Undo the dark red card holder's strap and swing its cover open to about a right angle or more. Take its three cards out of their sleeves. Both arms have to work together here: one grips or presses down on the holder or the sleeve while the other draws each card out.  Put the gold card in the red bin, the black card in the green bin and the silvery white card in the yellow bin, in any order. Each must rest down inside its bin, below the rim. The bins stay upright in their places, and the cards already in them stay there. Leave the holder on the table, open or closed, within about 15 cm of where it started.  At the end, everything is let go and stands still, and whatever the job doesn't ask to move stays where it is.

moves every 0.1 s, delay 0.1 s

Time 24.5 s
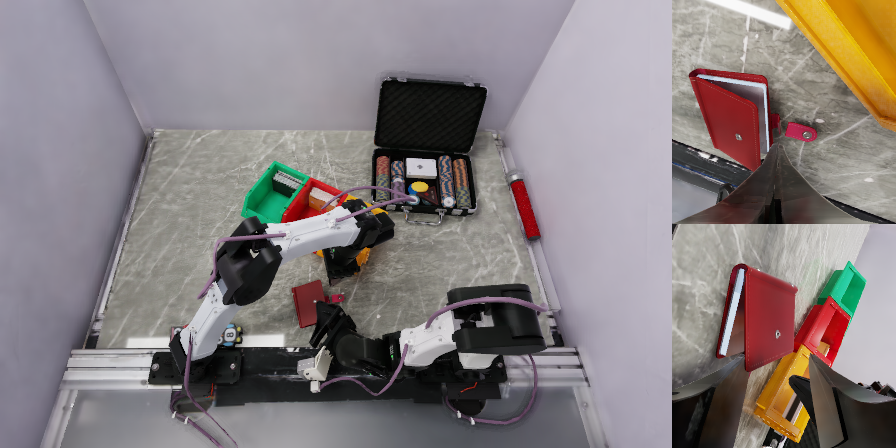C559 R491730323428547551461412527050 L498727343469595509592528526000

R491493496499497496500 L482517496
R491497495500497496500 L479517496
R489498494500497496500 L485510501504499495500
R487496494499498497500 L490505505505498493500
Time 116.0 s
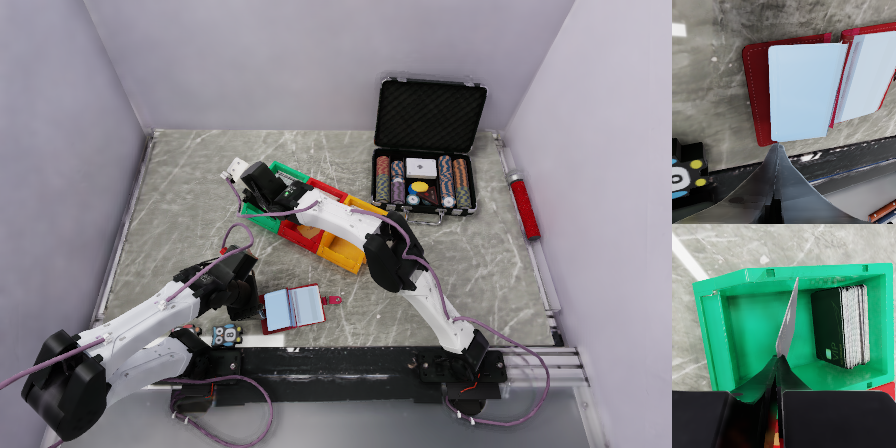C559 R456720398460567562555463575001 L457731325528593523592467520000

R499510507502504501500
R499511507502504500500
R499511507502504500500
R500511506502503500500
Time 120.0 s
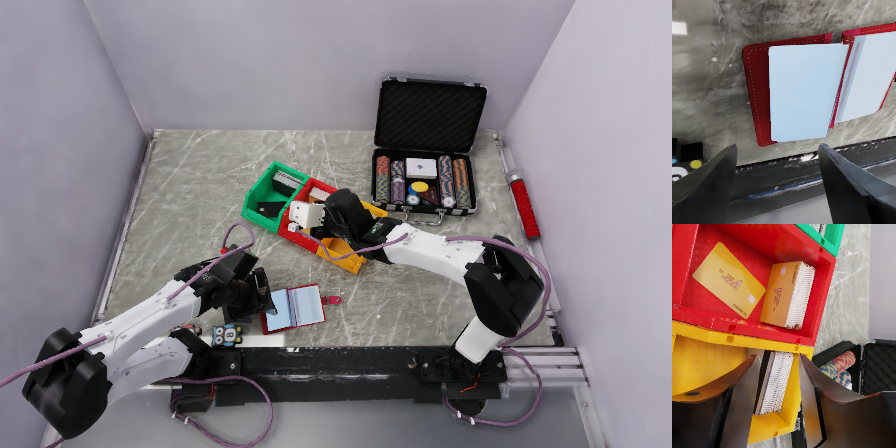C559 R499709378452561563512433573034 L457731325528593522592468520066

R490480469517482497500
R489486467515483497500
R491490463515484497500 L505496503499500505500
R492489465515487498500 L509492506498500510500
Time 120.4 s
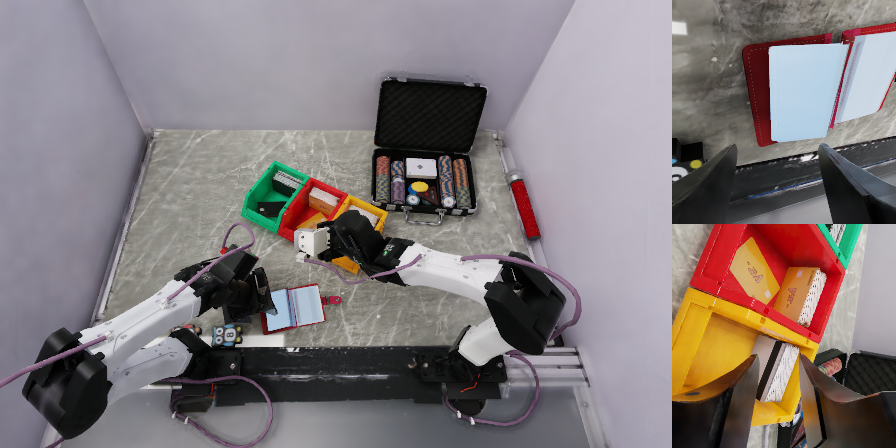C559 R499709370447559561498427568034 L457731325528593522592468520066

R494492462515487498500 L513489508497500515500
R493493460515488497500 L513492509496499518500
R494494461515489498500 L509495508495497520500
R495495463514490498500 L507495507495497520500
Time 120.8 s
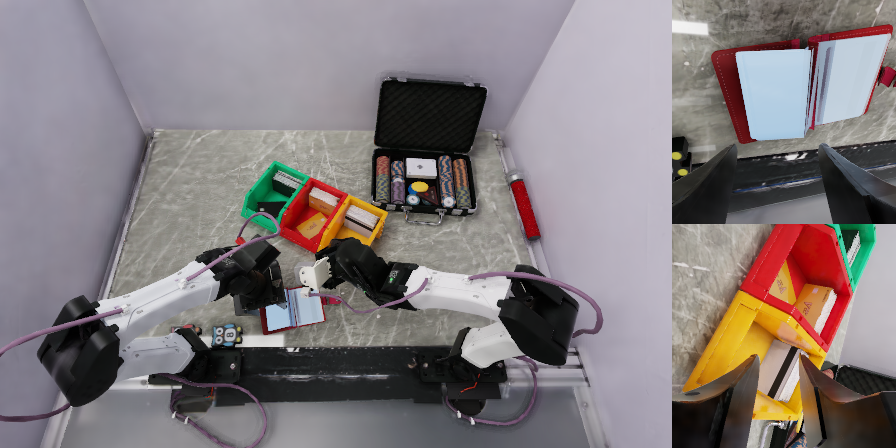C559 R497713355441557557482422559034 L463727328517597520596479517066

R496498463514491499500 L511496510496496518500
R496499463513492499500 L513499511496497516500
R496499464513492500500 L513501511497497515500
R495500464512493500500 L513504511498497511500
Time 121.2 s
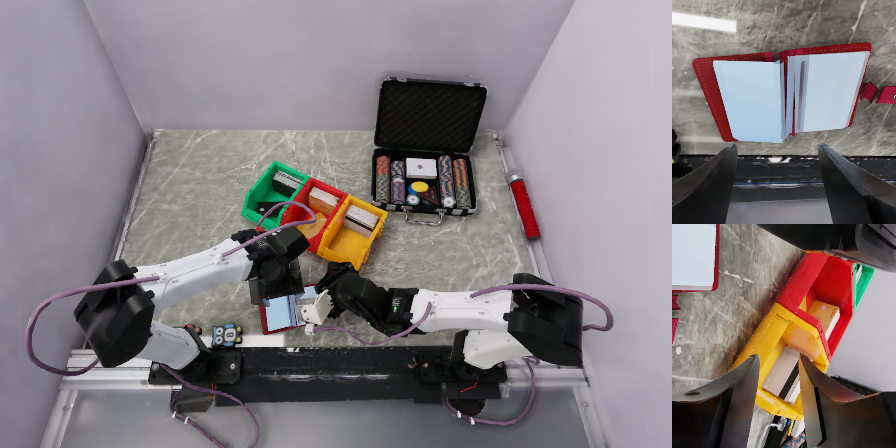C559 R496717342437556555470418550034 L470725332503598517598494518066

R496502465512494501500 L514506511498498508500
R496502466512494501500 L513508510498498505500
R496509467511495501500 L515510511499498504500
R497514471509496500500 L515512510499499504500
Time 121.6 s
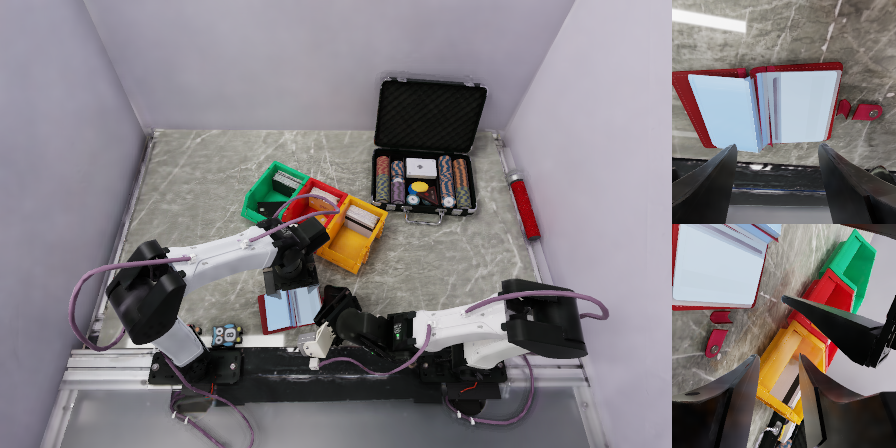C559 R495721330434554552464416540034 L476725336498599516598499519066

R497513475508498501500 L515512509499499503500
R497507483506499503500 L512511507
R496505491504501505500 L507513505
R496505497503503506500 L503515502
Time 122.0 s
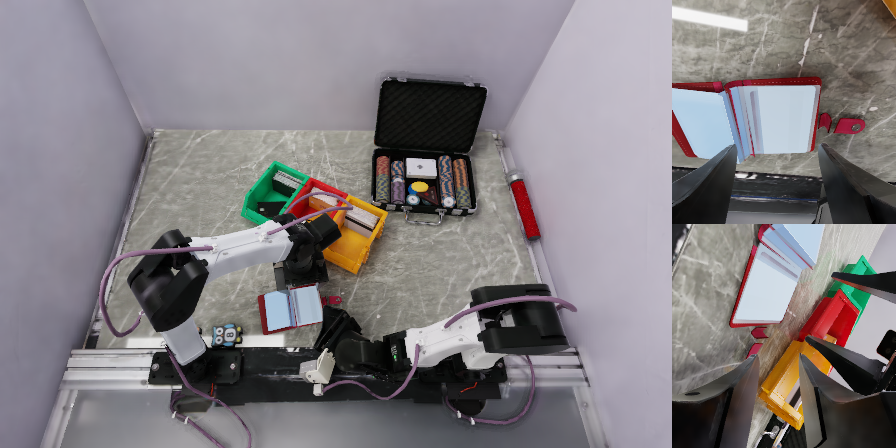C559 R495729320433554551455416531034 L481728340496599515598501520066

R496507498502503506500 L502516501
R497504498501502506500 L500515500
R496500498501502506500 L498516498
R496498499501502507500 L496516496
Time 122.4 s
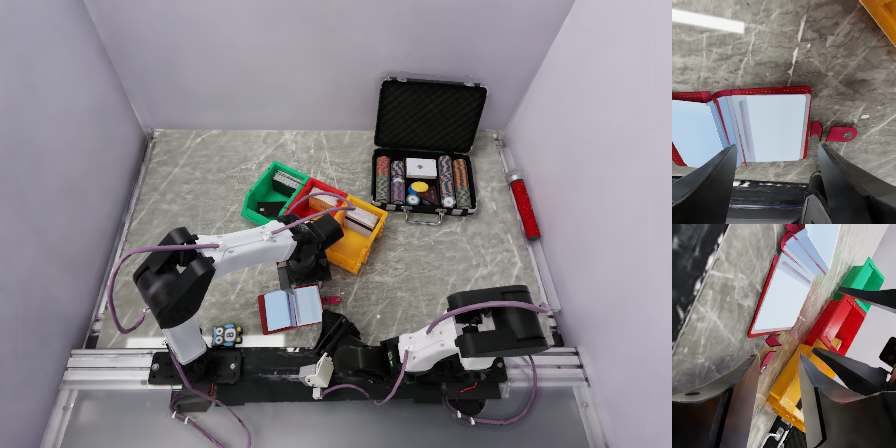C559 R495733320434553553456415530034 L483729341497599516598500520066

R495500499501502506500 L495518495499500503500
R497502498501501505500 L493519494499500504500
R497502498500501505500 L492520493498500504500
R497500498500501505500 L492519494498500504500
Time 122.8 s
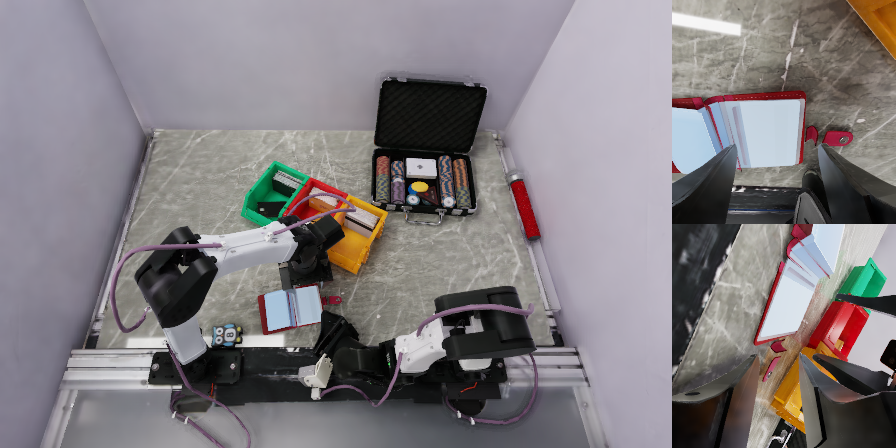C559 R494735320433552553457415530034 L484731342498599517598498520066

R497497498500501505500 L492517494498499504500
R497495498500501504500 L492515494498499504500
R498494498501501504500 L491513493498499504500
R498494499501501504500 L491513493498500505500
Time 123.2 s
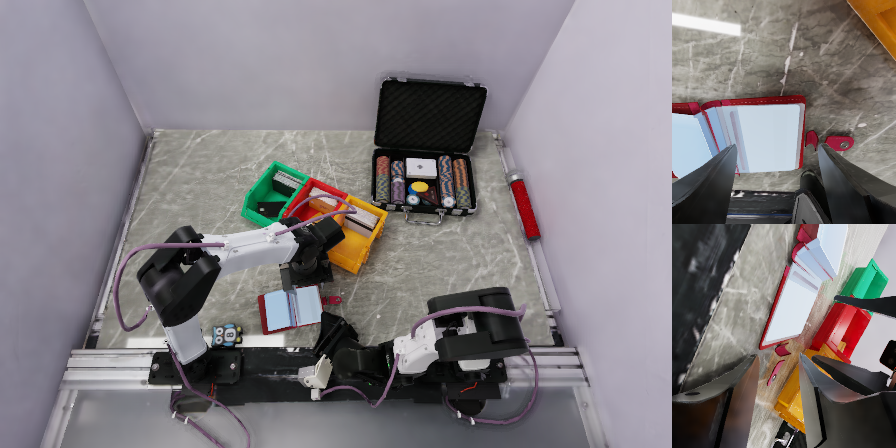C559 R494737320433552553458414530034 L485732342498599517598498520066

R498494499501501504500 L491513493498500505500
R499496499500501503500 L492511494498500504500
R500498500 L494507496
L497502499
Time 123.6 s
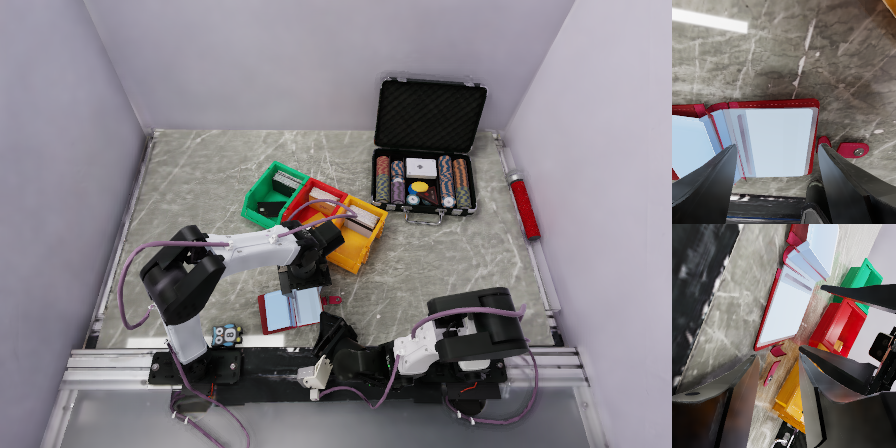C559 R493735319432550554460413530034 L483735340495599515598502520066

hold
L501498501
L501498501
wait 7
L501501500
L501503501
L501505501
L501507501
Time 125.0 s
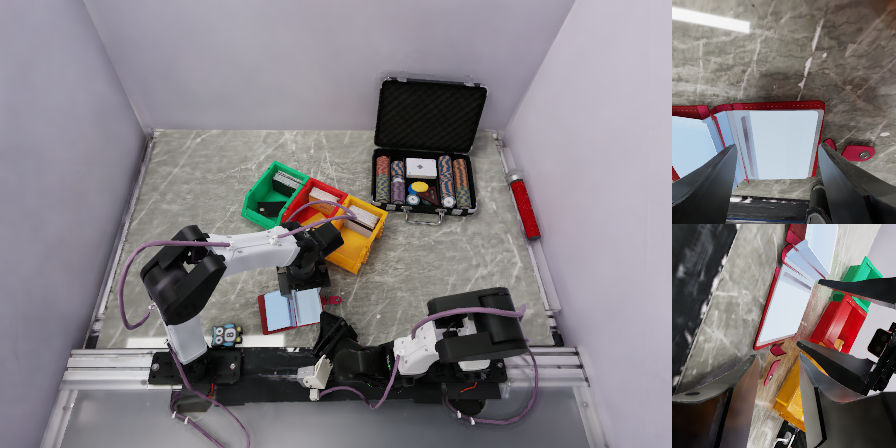C559 R493735319432549554461413530034 L482736340494599515598503520066

L501509500
L500511499
L498510498
L497510497
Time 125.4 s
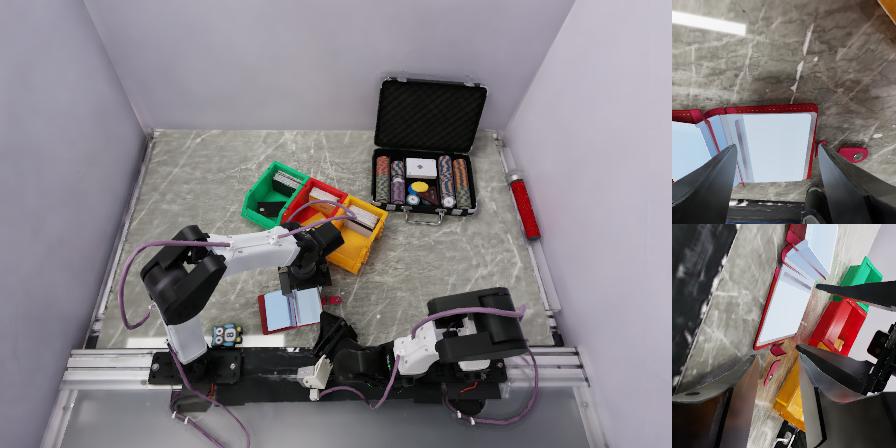C559 R493735319432549554461413530034 L483736341496599516598501520066

L497508497
L497507498
L497507498
L497507497
L498507498
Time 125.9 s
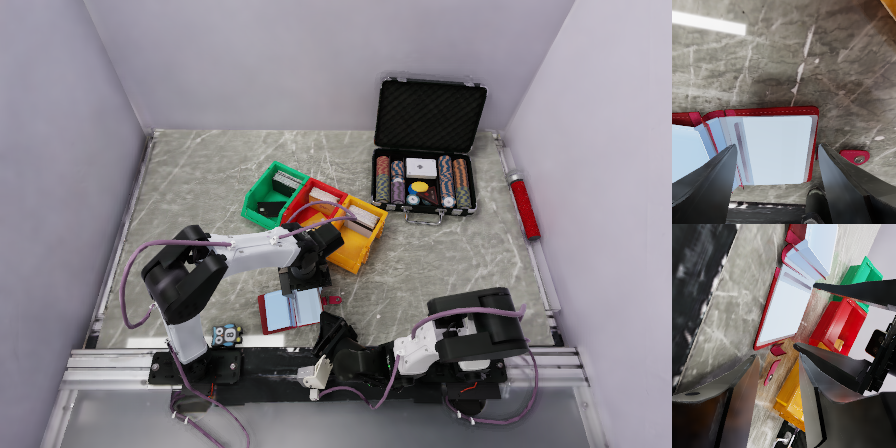C559 R493735319432549554461413530034 L483737340496599516598501520066

L498505498
hold
hold
hold
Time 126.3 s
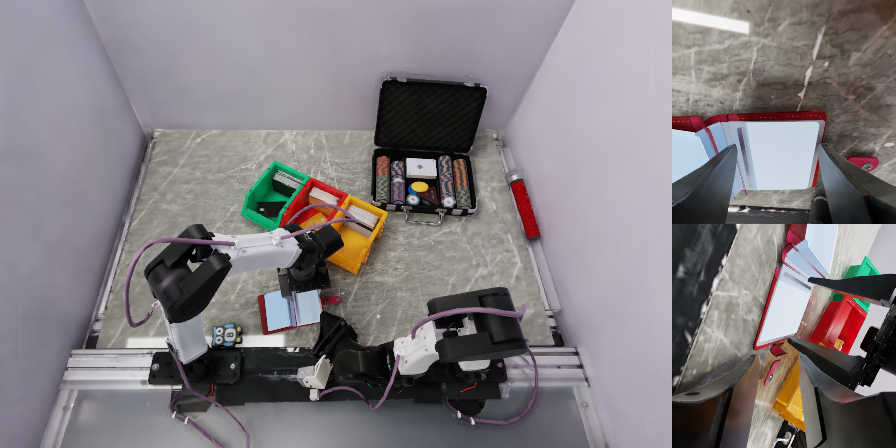C559 R493735319432549554461413530034 L482739340494599515598502520066

hold
L500501500
L500504500
L500506500
L500507500
L501506500
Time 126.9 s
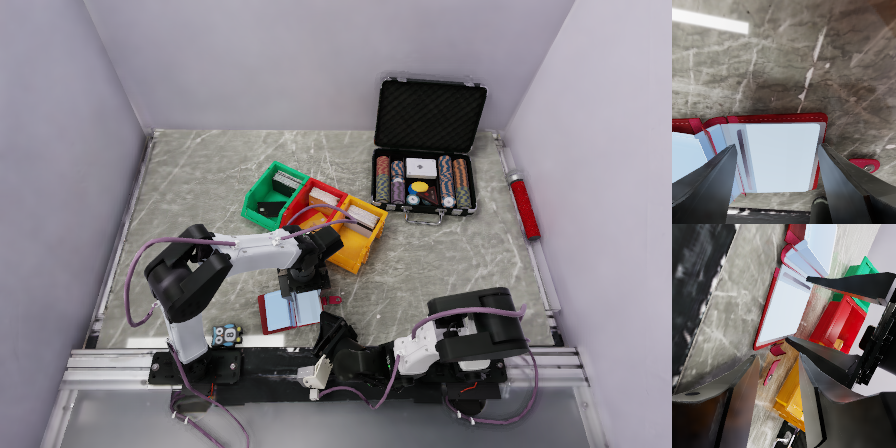C559 R493735319432549554461413530034 L482739340495599515598502520066

L501506500
L500505500
L500505500
L500505500
L500505500
L500505500
L500505500
L500505500500500500486
L500505500500500500486
L500505500500500500489
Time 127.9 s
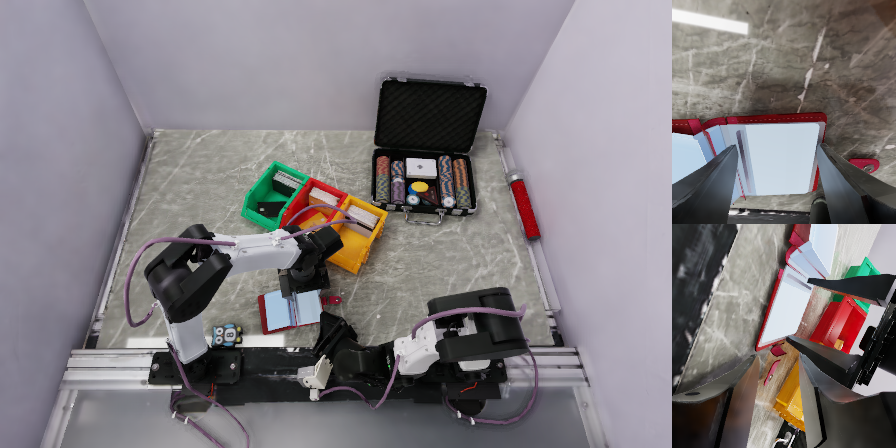C559 R493735319432549554461413530034 L482739340495599515598502520063

L501505500500500500492
L499505499
L499505499
L499505499
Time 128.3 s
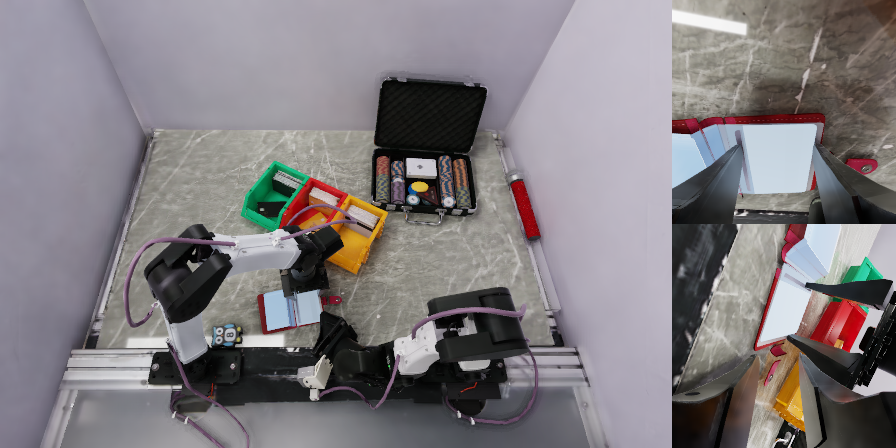C559 R493735319432549554461413530034 L483739340496599516598501520058

L499505499500500501506
L499505499
L498502499
L498498499
L498495499501500495500
L497492499503500490500
L497491498504500482500
L499490498504501477500
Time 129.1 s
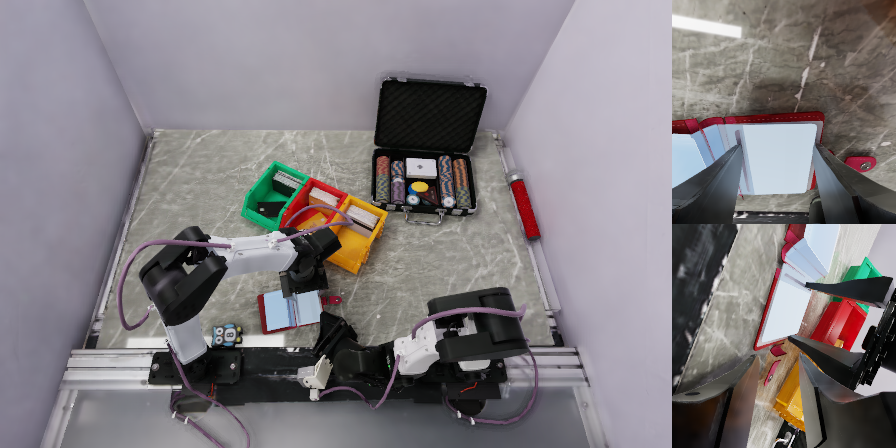C559 R493735319432549554461413530034 L483739340500598519598496520058

R498500501 L500492499502501481500
R495500502 L502494499500502488500
R492500503 L503495499499503494500
R489499504 L504495499499503496500
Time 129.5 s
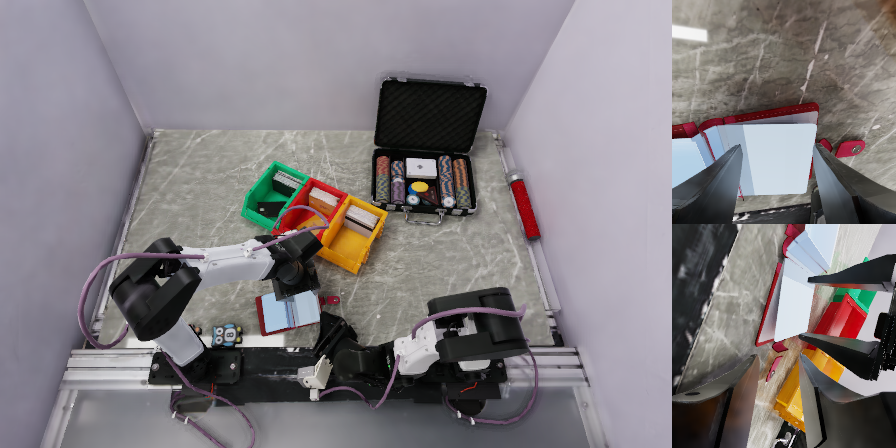C559 R493735319432549554461413530034 L481738340514597522596481522058

R486499505 L504495500500503496500
R485500505 L504495500500503496500
R485501505 L503496500500503497500
R486501505 L503496500500502497500
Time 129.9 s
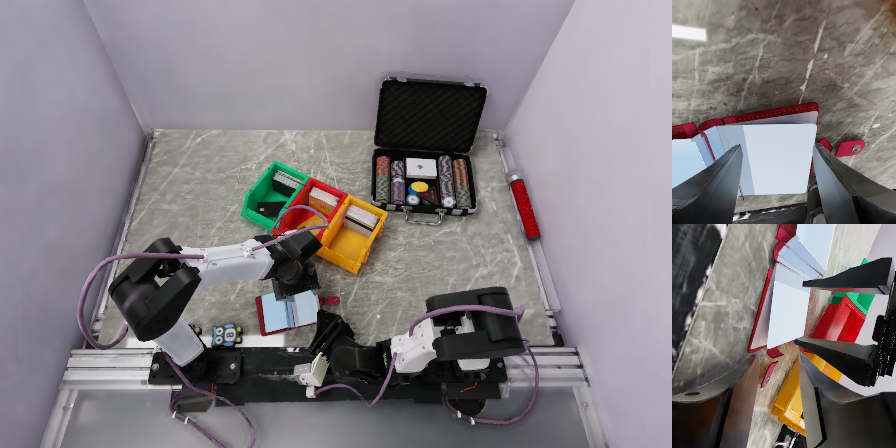C559 R491735321432549554461413531034 L481738340515597521596481521058

R487499504 L503496501
R487498504 L503496501
R487498504 L502497501
R488499504 L501497502
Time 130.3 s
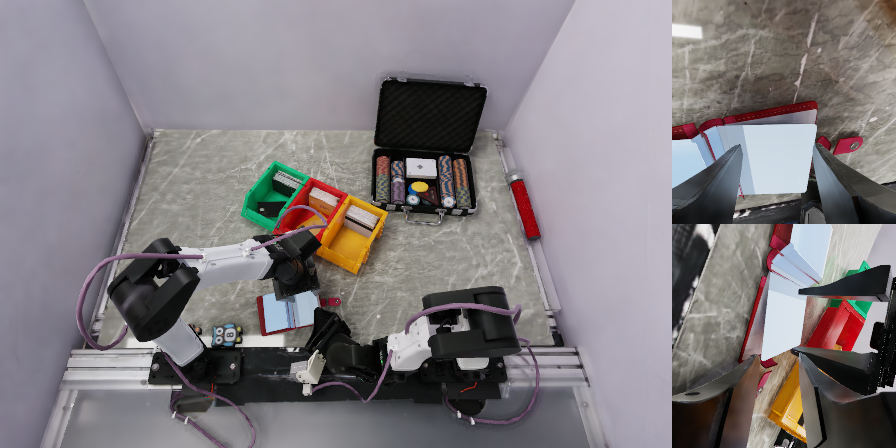C559 R489735322432550553461413531034 L482737339518596520596478519058

R490500503 L500498502
R492500501 L500499502
R493500501
R493500501
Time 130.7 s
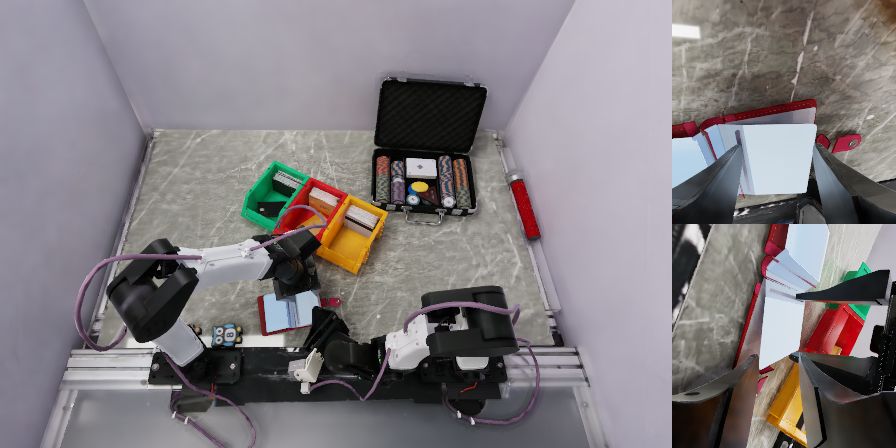C559 R488735322432550553461413531034 L482737339519596520596478519058

R493500501
R495499500
R497499500
R499498500
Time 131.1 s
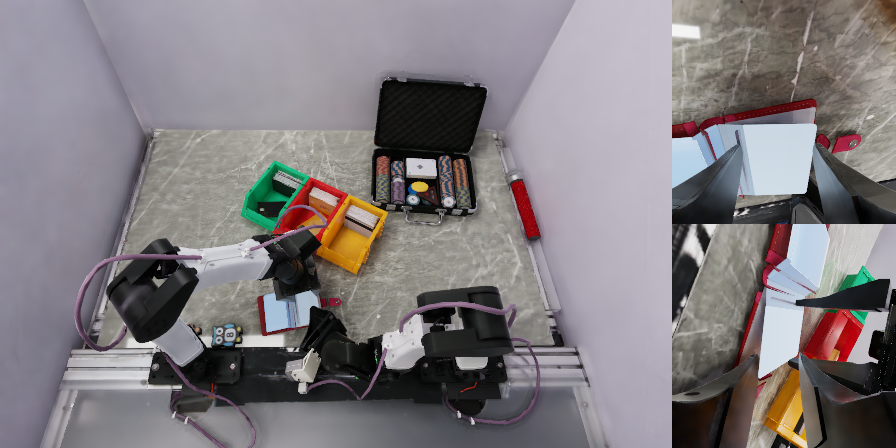C559 R487735323432550553460413530034 L482737339519596520596478519058

hold
hold
hold
hold
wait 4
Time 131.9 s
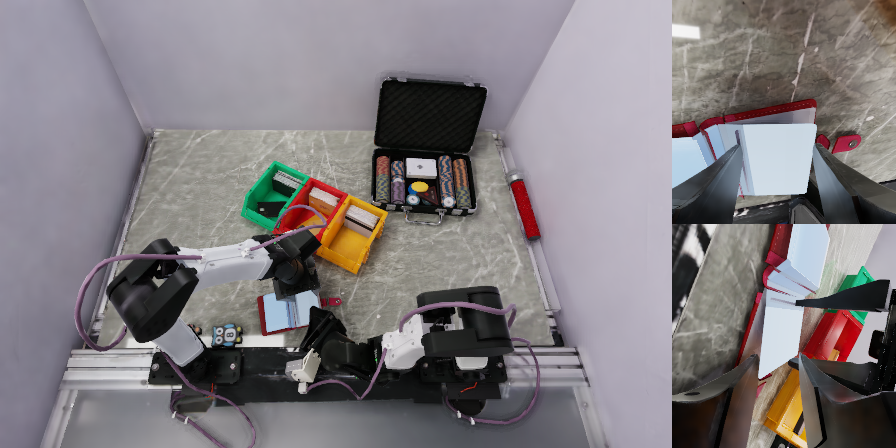C559 R487735323432550553460413530034 L482737339518596520596478519058

hold
hold
hold
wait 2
L500500500500501500514
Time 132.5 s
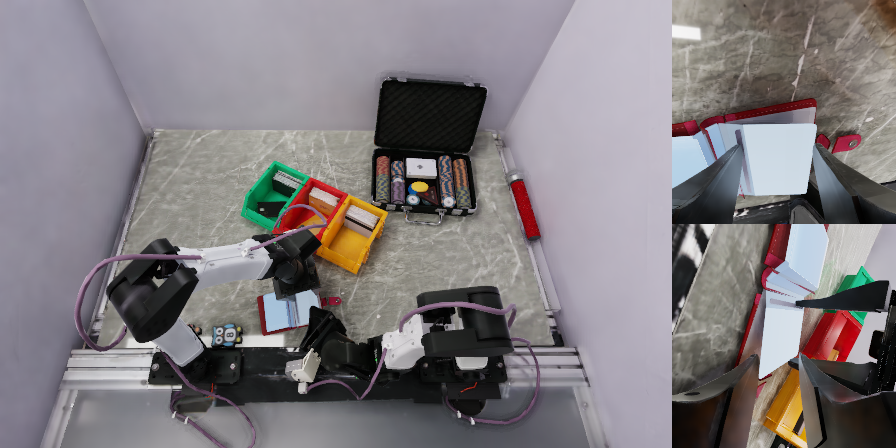C559 R487735323432550553460413530034 L482737339518596521596478520058

L500500499500501500507
hold
hold
hold
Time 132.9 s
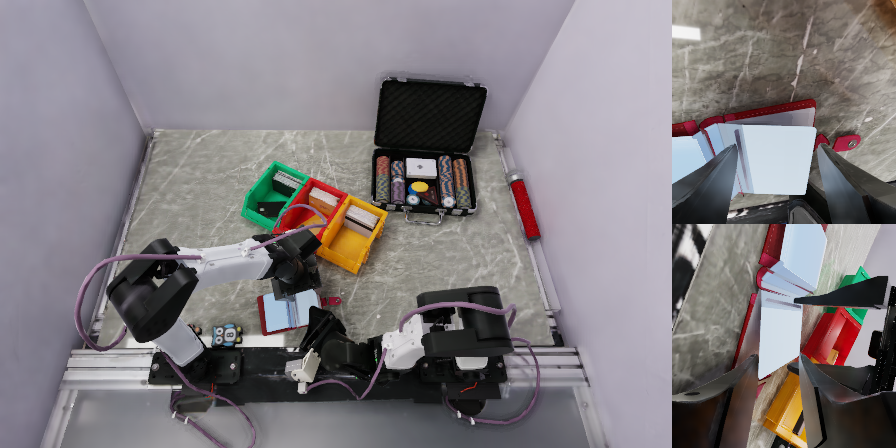C559 R486735323431549553461413530034 L482737340518596521596478520065

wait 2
L500492499
L499484499
L496476497500500499500
L492471495501500498500
L478476486500500495500
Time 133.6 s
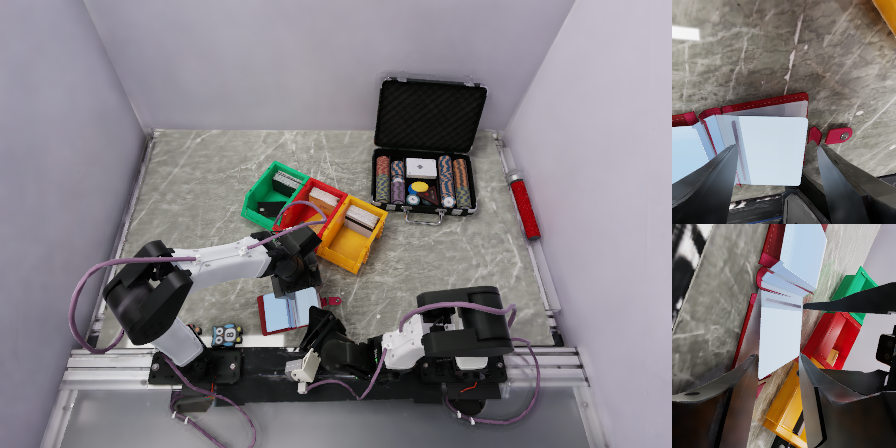C559 R486735323431549553461413530034 L482734340518596521595478519065

L467483478500500493500
L468494478498500494500
L464504470496502497500
L466507470495503498500
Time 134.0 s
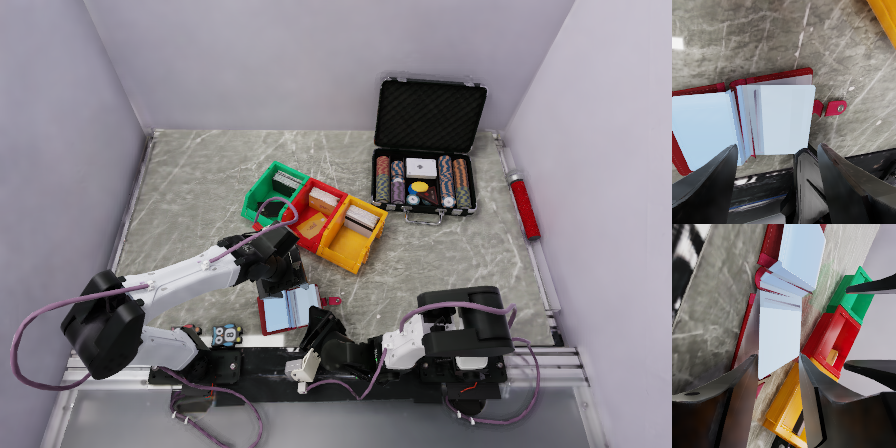C559 R486735323431549553461413530034 L476724338526593527593468520065

L471511473495503500500
L471510473495503500500
L475510475495503501500
L473513474494503501500
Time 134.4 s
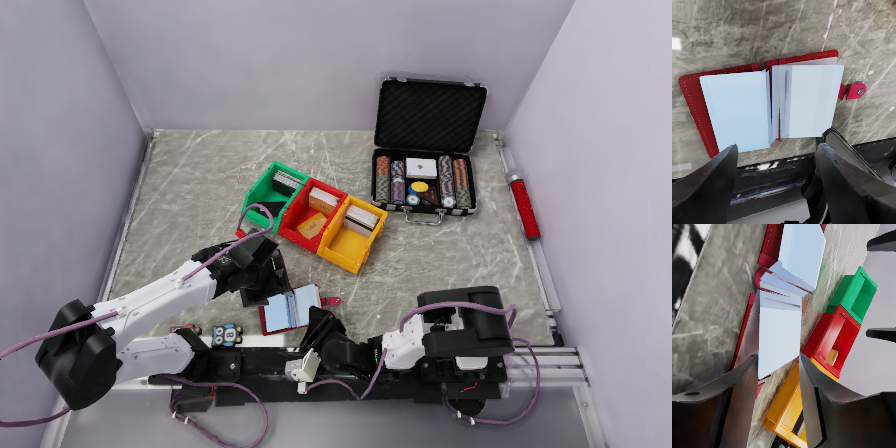C559 R486735323431549553461413530034 L467723333529592528592465520065

L475515476494502502500
L480517479495503502500
L484519481494503502500
L487518482494503501500
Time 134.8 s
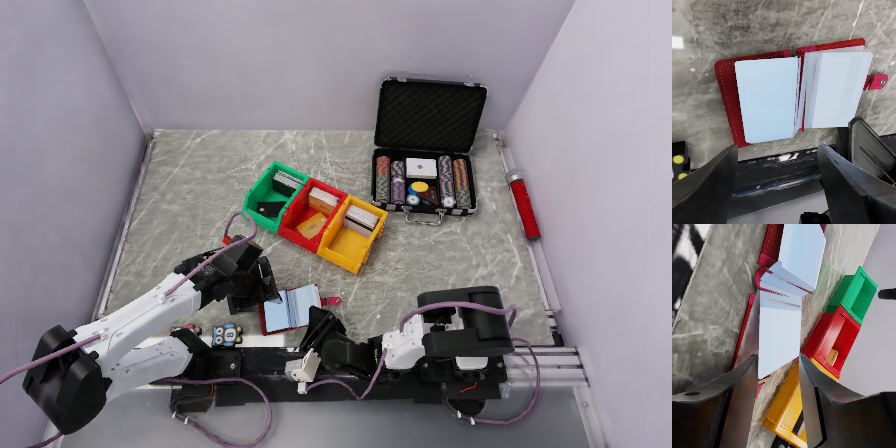C559 R486735323431549553461413530034 L460725329528592528592466520065

L491517486495502501500
L495517488495502500500
L498519490495502501500
L499519492496502500500
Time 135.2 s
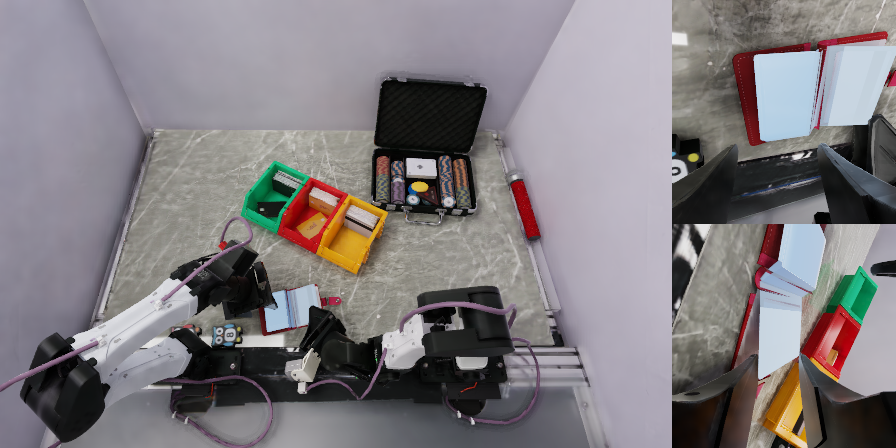C559 R486735323431549553461413530034 L458727327527593526592467520065

L500516494497502500500
L501513495497502499500
L501510495497501499500
L501509495497501499500
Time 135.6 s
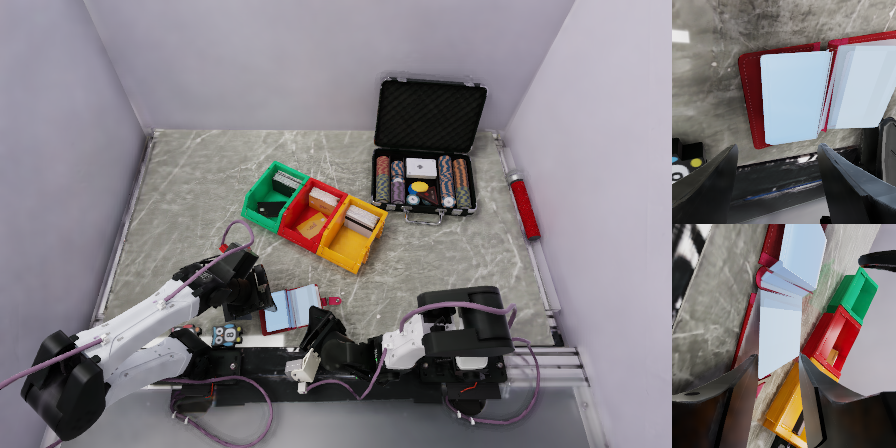C559 R486735323431549553461413530034 L457730326527593525593468520065

L500510494497501500500
L500510494497501500500
L500508494497501500500
L501504496
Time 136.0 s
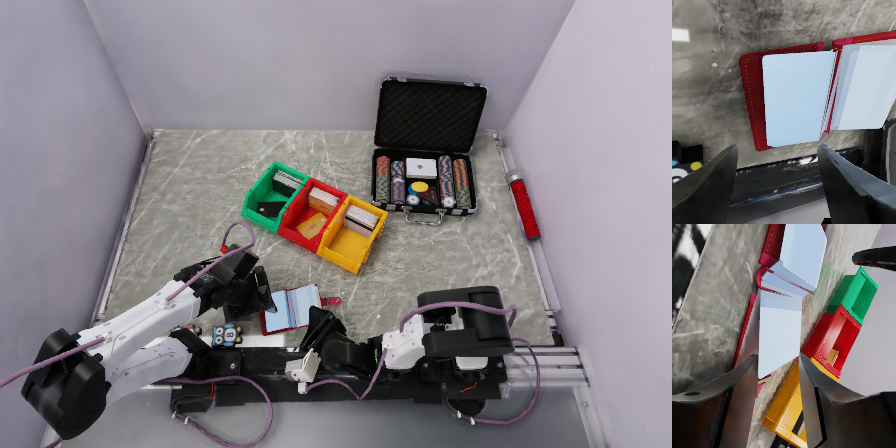C559 R487735323431550553461413530034 L457731325527593524593468520065

L502501499
hold
hold
hold
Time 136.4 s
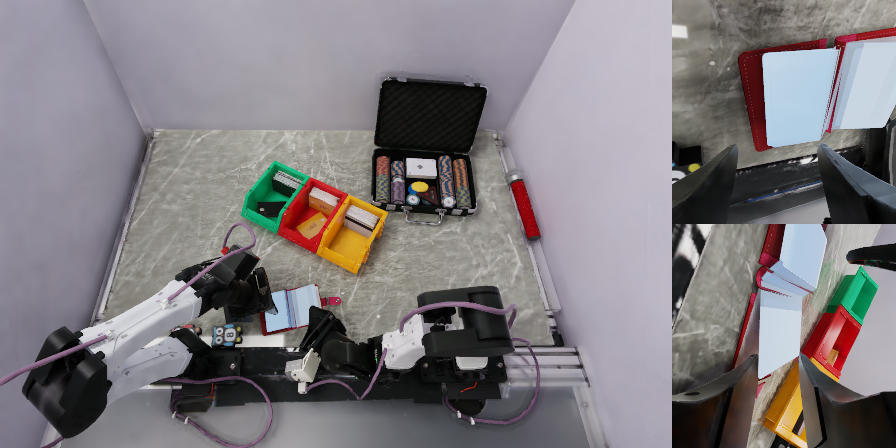C559 R487735323431550553461413530034 L458732325528593523593467520065

hold
R499496499 L499502499500500500460
R499491498 L499503499500500500460
R496486498 L499504499500500500460
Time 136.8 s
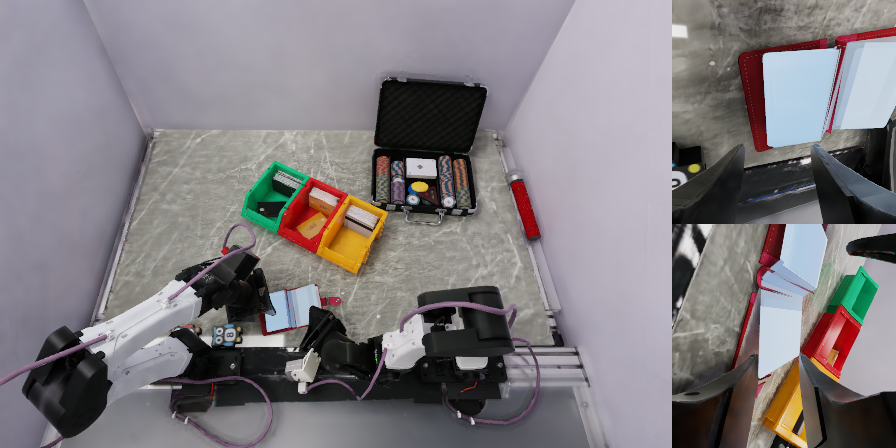C559 R487735323432550553460413530034 L457732325528593523593468520041

R493483499 L500504500500500500473
R489484499 L501506501500500500477
R488486499 L501508501500500500491
R486489499 L501510501
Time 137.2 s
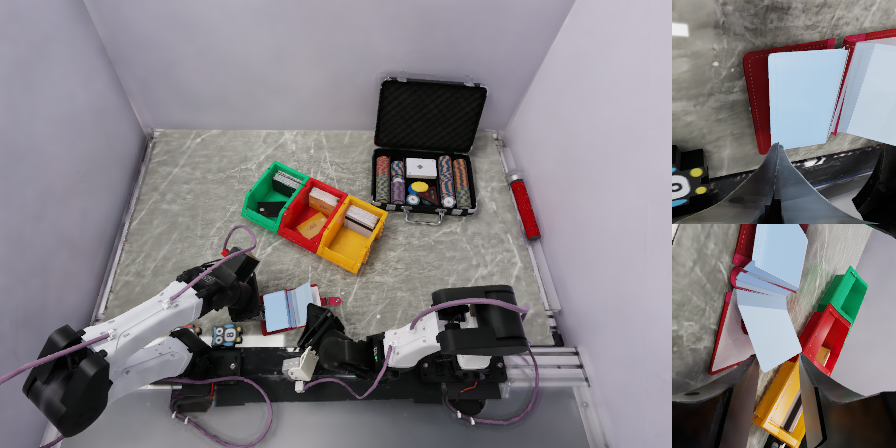C559 R485730323431549553461413530034 L457733325527593523593468520000

R485490499 L501510501
R481491498 L501509502
R479493498 L502507503
R477497497 L501505503
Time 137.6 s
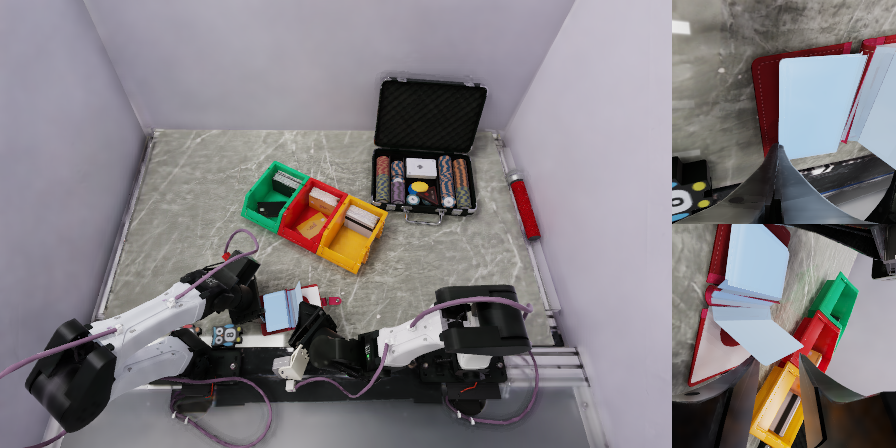C559 R481726322431549553461413530034 L457737324527594522593469520000

R476502496 L501504503
R477507495501501497500 L500503502
R477509494501500497500 L500501502
R477511493 L500500502
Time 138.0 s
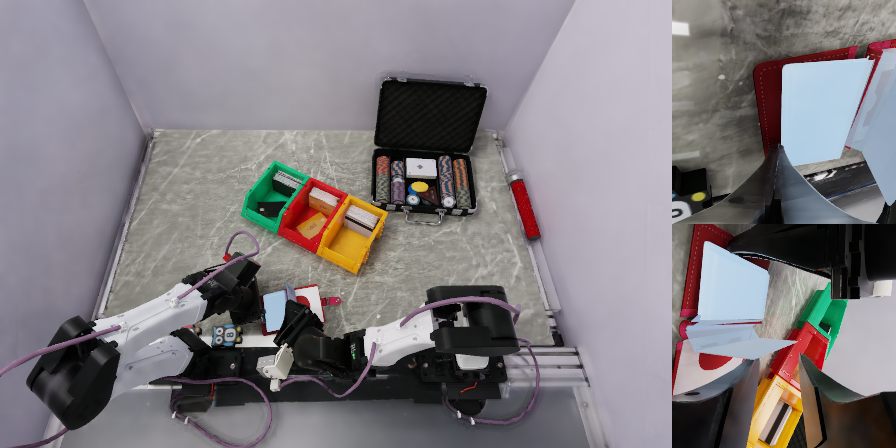C559 R473723322431548554463412530034 L457739324527594522593468520000

R477512493 L500500502
R494511496501493498500 L500500502
R510509500503486499500 L500500502
R522508503504479500500 L500500502
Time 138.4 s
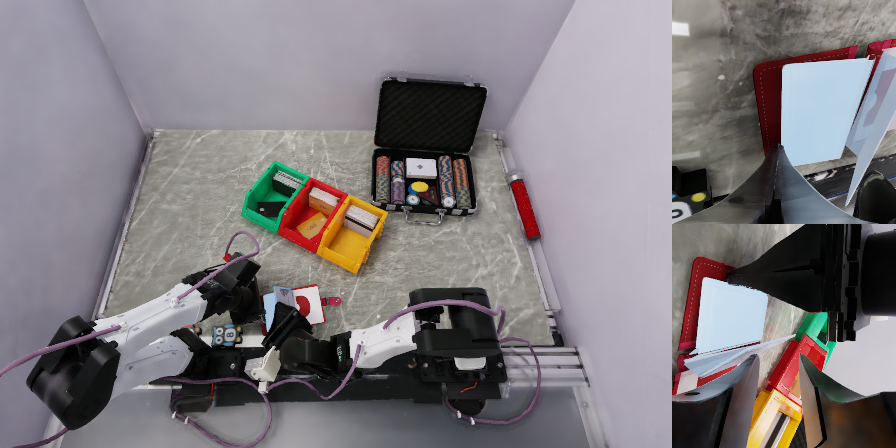C559 R468726322431549553460413529034 L457739324527594522593468520000

R524503505504474502500 L500500502
R512494505504472506500
R503490501504470508500
R498494498504469508500
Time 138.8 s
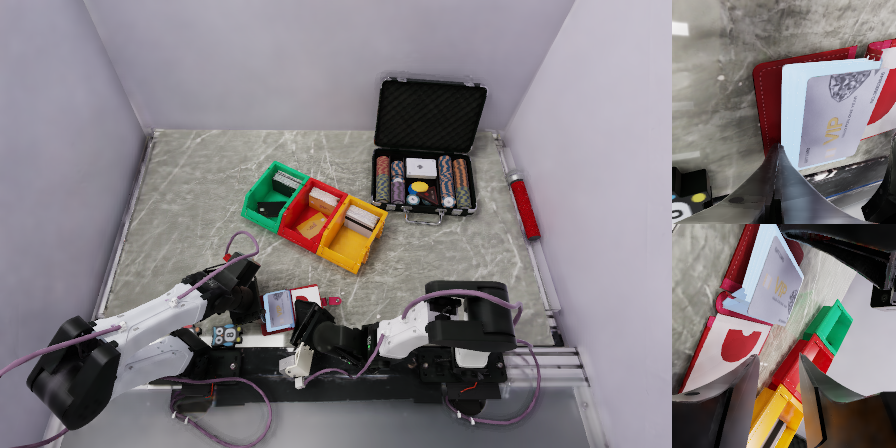C559 R479731325426552543452415520034 L457739324528594522593468520000

R497497496504471507500
R496498494504474506500
R494499491503477506500
R494503490503479504500
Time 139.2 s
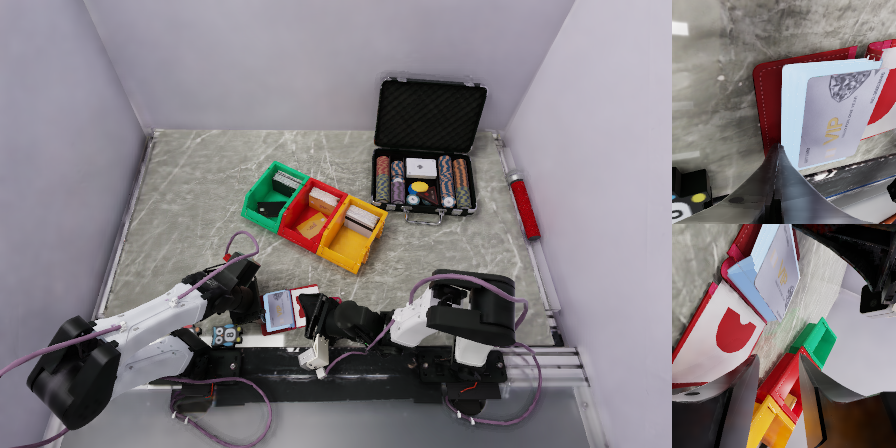C559 R481730329416547527453412506034 L457739324528594522593468520000

R497508491502481503500
R498509493502483502500
R499509493501483502500
R499507492501486502500
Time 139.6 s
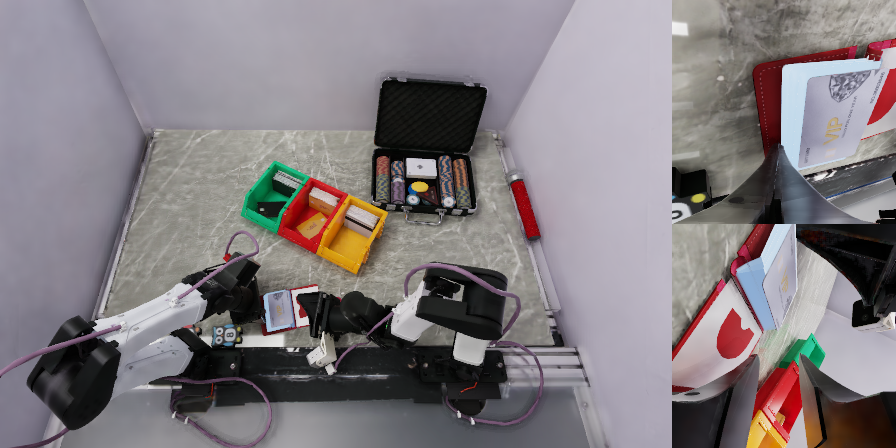C559 R480732329412545517454411497034 L457739324528594522593468520000

R499505490500489502500
R499504488500492502500
R500504490499494501500 L498500498
R500505491499495501500 L498500497
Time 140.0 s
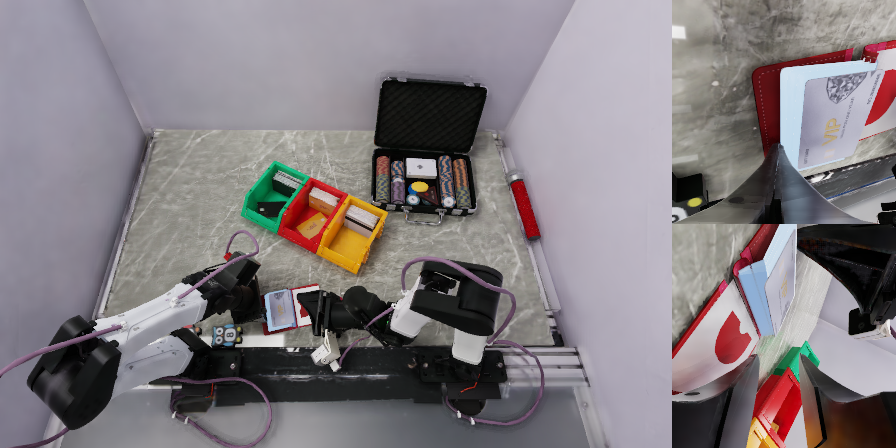C559 R480732330411544512455411493034 L458739325529593523592467519000

R501506492498496500500 L498500498
R501505493498496500500 L498500498
R501502495 L498500498
R499499498 L499500498
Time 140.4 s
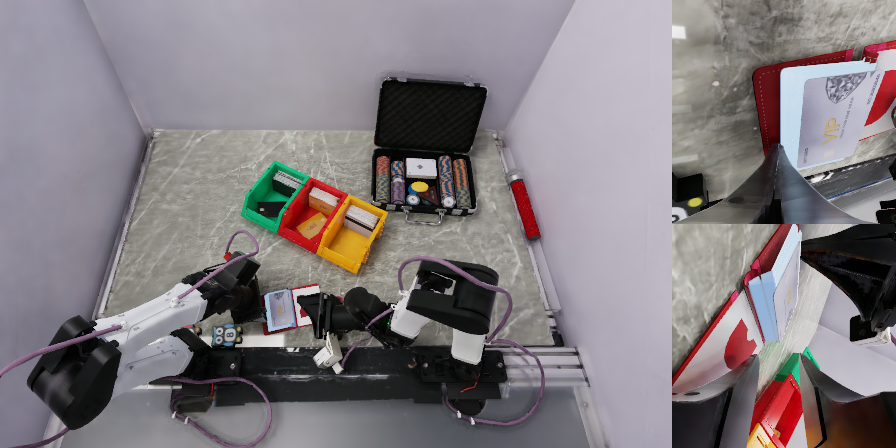C559 R480733328411544508455411493034 L458739325529593523592467519000

L499500498
hold
hold
hold
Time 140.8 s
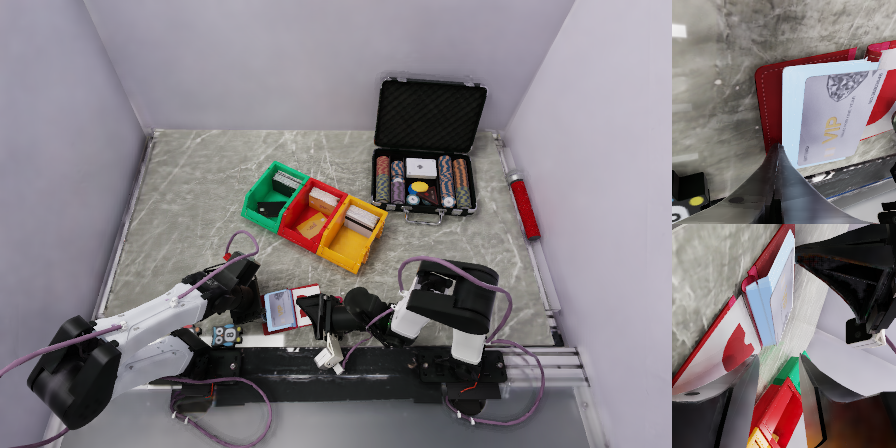C559 R480733327410543507456410493034 L457739325528593523592467519000

R496504498500501499482 L499501499
R492508496500501499482 L499502499
R491507497501501500486 L499502499
R487503498 L500502499
